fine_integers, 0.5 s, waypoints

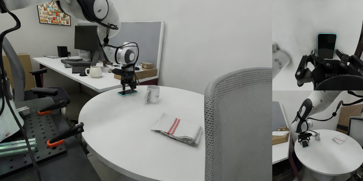R 674 299 7, -1 0 -100, -8 100 0, 88. Camera 86 -518 388, 59 73 -34, 79 -61 5
67389,29926,662,1278,-31323,48,8820

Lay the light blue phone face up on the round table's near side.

67562,29993,574,1264,-31335,56,8820
